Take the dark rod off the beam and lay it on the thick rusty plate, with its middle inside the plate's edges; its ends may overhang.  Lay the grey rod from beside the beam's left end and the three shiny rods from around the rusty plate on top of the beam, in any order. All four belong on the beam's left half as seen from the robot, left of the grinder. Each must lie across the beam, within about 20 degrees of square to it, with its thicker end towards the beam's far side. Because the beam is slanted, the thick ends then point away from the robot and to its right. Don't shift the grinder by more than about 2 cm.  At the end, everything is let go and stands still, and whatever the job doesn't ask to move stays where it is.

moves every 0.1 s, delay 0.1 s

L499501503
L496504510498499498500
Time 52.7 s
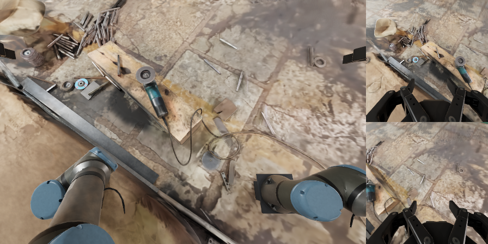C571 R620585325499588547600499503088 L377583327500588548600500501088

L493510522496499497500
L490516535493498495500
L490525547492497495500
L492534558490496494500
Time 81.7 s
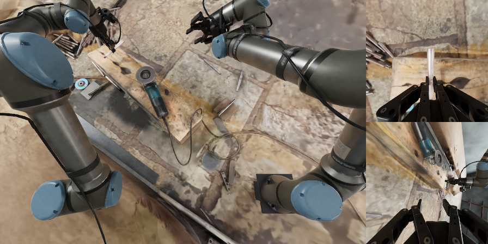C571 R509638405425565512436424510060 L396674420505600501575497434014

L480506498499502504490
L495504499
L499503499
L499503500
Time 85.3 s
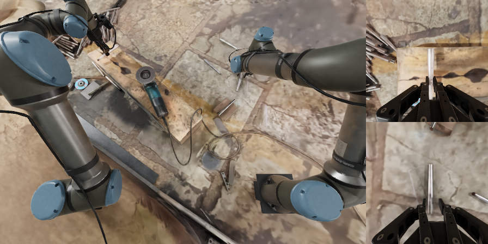C571 R596713405500600500406500534038 L388680419500600500573500432014

R502504500 L498504500
R502504499 L499503500
R502503500 L499503500
R501503500 L499502499
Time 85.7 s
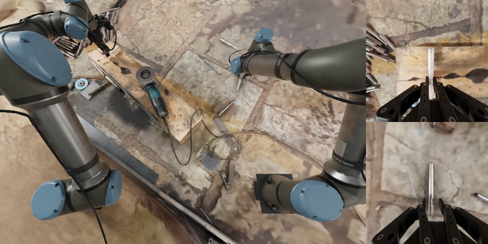C571 R597714405500600500406500534038 L388681419500600500573500432014

R501503500 L499502499
R501502501 L499502500
R501502500 L499502500
R502503500 L499503500
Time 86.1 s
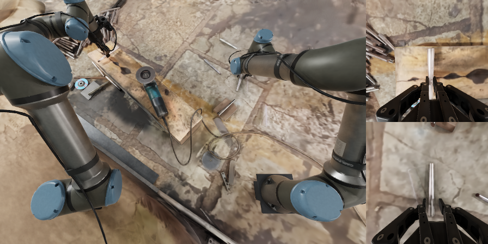C571 R597715405500600500406500534038 L388682419500600500573500432014

R502502500 L498502500
R502503500 L498502500
R501502500 L498502500
R501503500 L499502499
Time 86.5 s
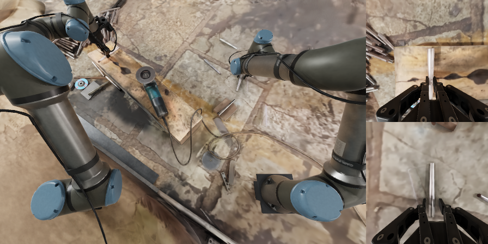C571 R597716405500600500406500534038 L388683419500600500573500432014

R501503500 L499502499
R501503500 L499502499
R501502500
hold
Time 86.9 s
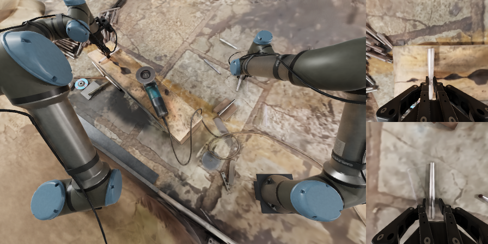C571 R597716405500600500406500534038 L388683418500600500573500432014

hold
hold
R501500500500501500462 L499500500500499500524
R501499500500501500462 L499500500500499500524
R500499500500501500464 L500500500500499500524
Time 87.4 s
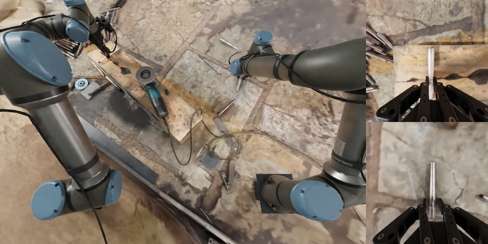C571 R598717405500600500406500535020 L387683418500600500574500433022

R500499500500500500480 L500500500500500500516
R500499500500500500483 L500499500
R500499500500500500483
R500495500500500500483 L500495500
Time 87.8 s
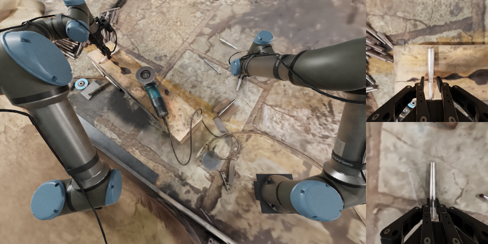C571 R598717405500600500406500535017 L387683418500600500574500433038

R500492500 L500490501
R500488500 L500485501
R500488501 L500483501
R499487501 L500483501
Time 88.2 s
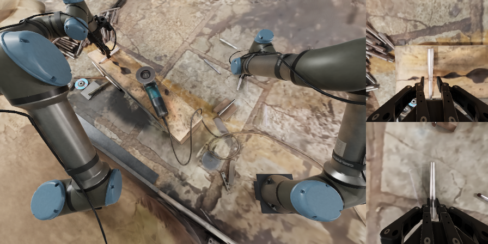C571 R598714404500600500406500535017 L387680418500600499574500433038

R499488501 L500483501
R499491502 L500488501
R499495502 L500494501
R499498502 L500497501
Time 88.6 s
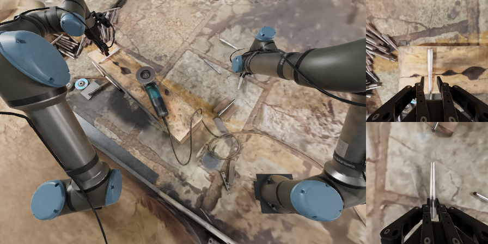C571 R598711404500600500406500535017 L387677418500600499574500433038

R499498502 L500497501
R499498502 L500498500
R499498502 L500498500
R500498501
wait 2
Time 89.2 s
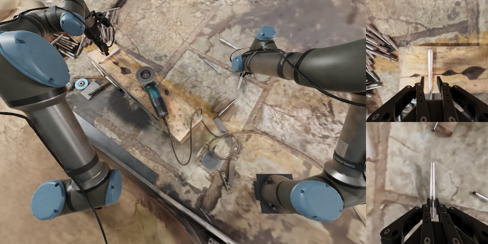C571 R598711404500600500406500535017 L387676419500600500574500433038

hold
hold
R489495504501500503490
R461480513505500510490
R420455524509499520490
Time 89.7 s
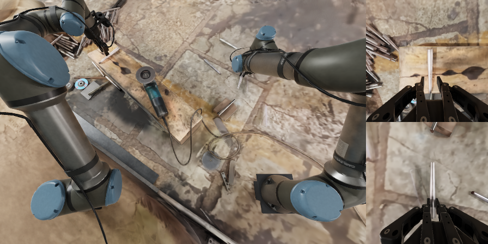C571 R593709406496600502406496535017 L387676419500600500574500433038

R384427529513498529490
R362404524513495535490
R408432512508496523490
R408424501507494524490
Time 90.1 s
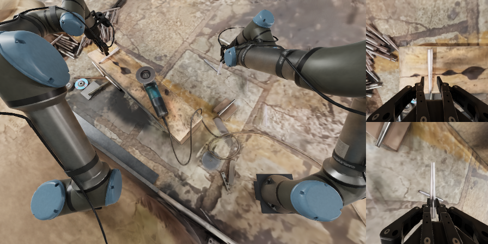C571 R550680414459590515414456527017 L387676419500600500574500433038

R401410491507492527490
R414420491506492524490
R432428484504492520490
R443435480503492517490
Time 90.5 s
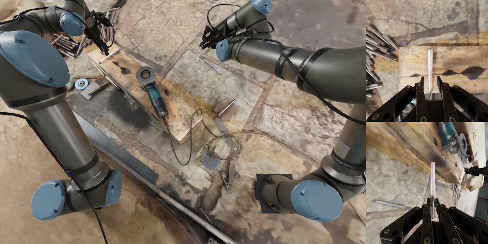C571 R523655410436575515427434517017 L387676419500600500574500433038

R442434479504492517490
R475470490502496507490
R494493498
hold
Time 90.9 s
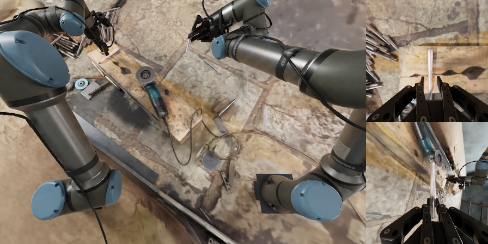C571 R509639405425565512436424510017 L387676419500600500574500433038

hold
hold
L509499501500499498500
L532495501501496493500
L566488501501492486500
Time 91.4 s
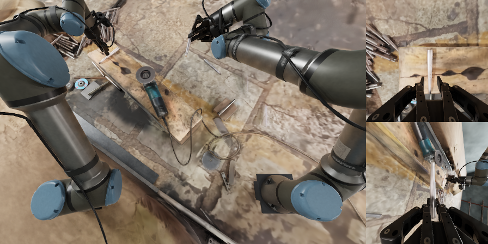C571 R509639405425565512436424510017 L391676419502600500575498434038

L598480498500488480500
L622472493497485475500
L637462486494483472500
L644452478490482470500
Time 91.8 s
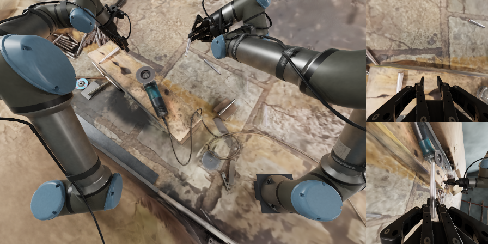C571 R509638405425565512436424510017 L432666417532595501582473449038

L642445469485483470500
L633440463482484472500
L618440460481487475500
L598445462482489479500
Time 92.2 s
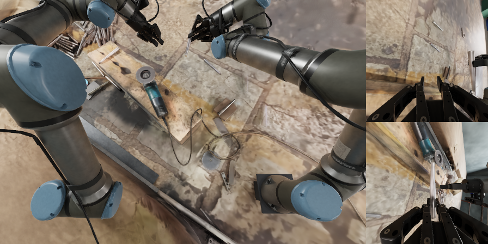C571 R509638405425565512436424510017 L482646405564577493573437475038

L573455469484493484500
L544471479489496490500
L518487491495499496500
L504497498
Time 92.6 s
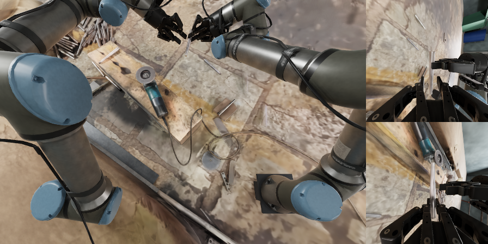C571 R509638405425565512436424510017 L502633396576564487563423490038

L501500500
hold
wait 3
L503504500
L505506499
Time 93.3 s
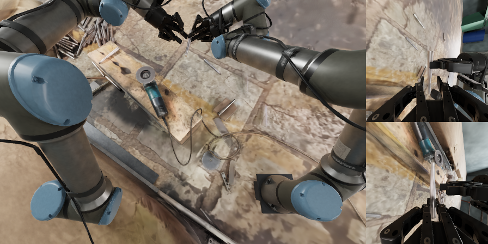C571 R509638405425565512436424510017 L502633396576564487563423490038

L506506499501500500500
L505506498
L505505499
L505505499500501500500
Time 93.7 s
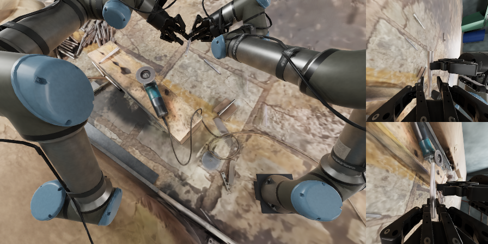C571 R509638405425565512436424510017 L504635396576564488563423489038

L504505499
L504504499
L504504499
L504504499
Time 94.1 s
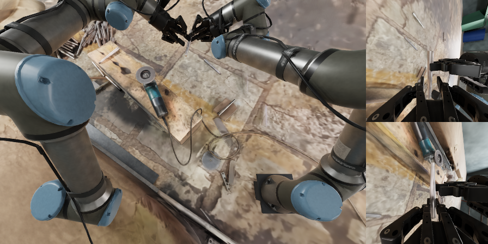C571 R509638405425565512436424510017 L506636396575564487563423488038

L502504499
L502503499500501500500
L502503499
L502503499
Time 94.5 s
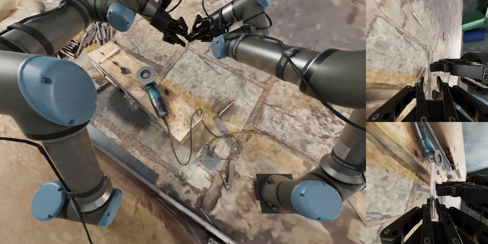C571 R509638405425565512436424510017 L507637396575564487563423488038

L502502500
L502503500
L502503499
L502502499
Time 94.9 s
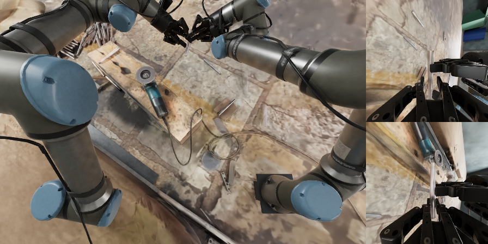C571 R509638405425565512436424510017 L507638396575564487563423488038

L502503499501500500500
L502503500
L502503499
L502502499
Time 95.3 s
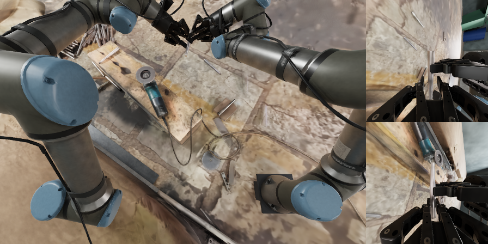C571 R509638405425565512436424510017 L508638396575564488563424487038

L502502499
L501502500
hold
hold
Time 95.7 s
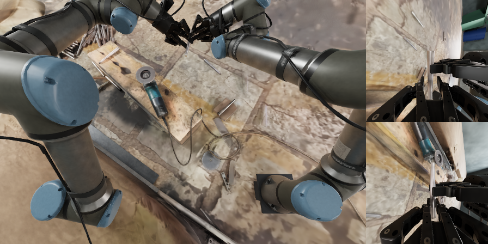C571 R509638405425565512436424510017 L509639396575564487563424487038

hold
L500500500500501500462
L500500500500501500462
L500500500500500500462
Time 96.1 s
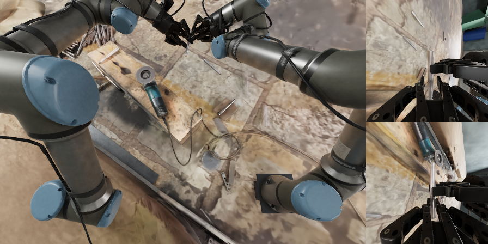C571 R509638405425565512436424510017 L509639396575564487563424487030

L500500499500500500477
L500500499500500500485
L500499499500500500485
L500499500500500500485
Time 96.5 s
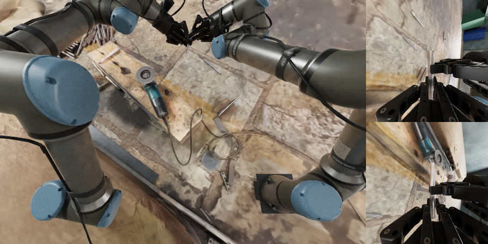C571 R509639405425565512436424510017 L509639396575564487563424487015

hold
hold
hold
hold
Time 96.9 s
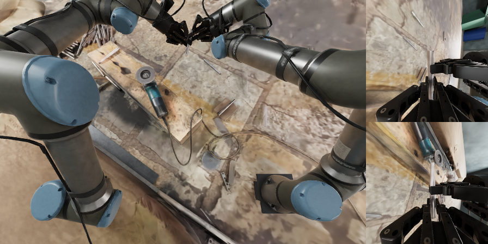C571 R509638405425565512436424510017 L509639396575564487563424487015

R500500500500500500540
R500500500500500500540
R500500500500500500540
R500500500500500500532
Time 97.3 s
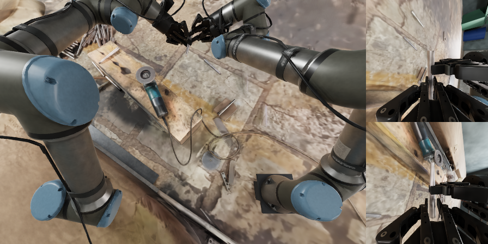C571 R509638405424564512436423510034 L509639395575564487563424487015

R500500500500500500520
R500500500500500500508
hold
hold
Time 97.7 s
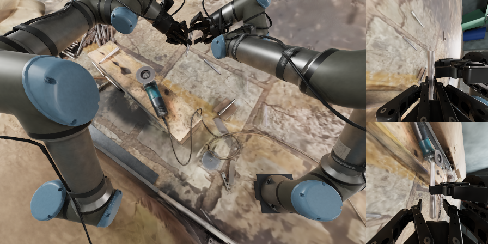C571 R509638405424564512436423510060 L509639396575564487563424487015

L494504502501501501490
L476515509506502505490
L448531520511504511490
L420544528516507518490
L398549532519510523490
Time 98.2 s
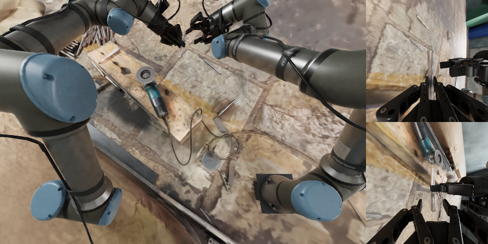C571 R509638405424564512436423510060 L497646400569572491569431478015

L379553531519513526490
L366551527516515529490
L360543520513516530490
L362537512509517530490
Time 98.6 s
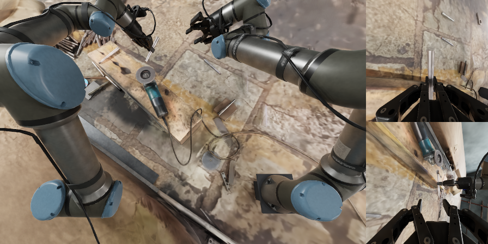C571 R509638405424564512436423510060 L446667411535594500581470450015

L370529504505516527490
L387518499502514524490
L413512495500510518490
L446505496500507512490
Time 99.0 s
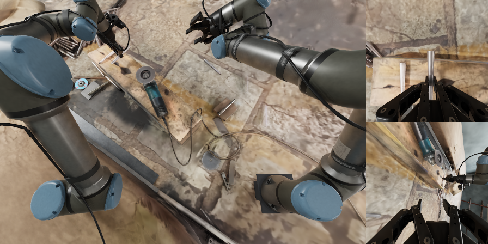C571 R509638405424564512436423510060 L404676411504600500575497434015

L476501498500503505490
L494498500
L498498500
L499498500
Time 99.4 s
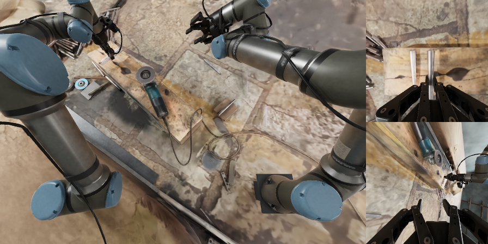C571 R509638405424564512436423510060 L398676410500600500574500432015

L499498500
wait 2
R501503502
R503510507502498496500
R505523515504497492500
R509537522506495488500
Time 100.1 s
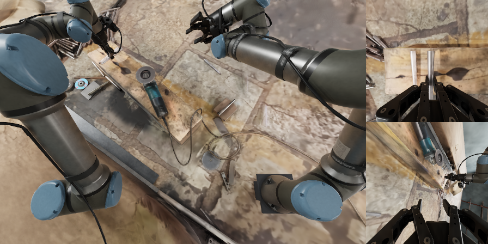C571 R509640407426566513434425508060 L398676410500600500574500432015

R512548527507493485500
R517556530508489481500
R522563532508487478500
R527567531508485477500
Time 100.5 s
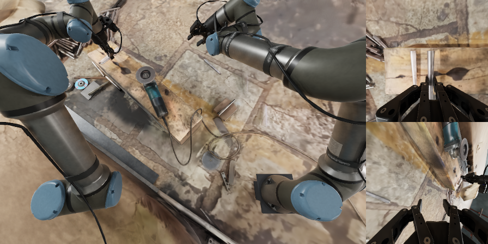C571 R514656417439578513421440493060 L398676410500600500574500432015

R530569528507483476500
R534569525506480476500
R536567521504478475500
R537563518502478476500
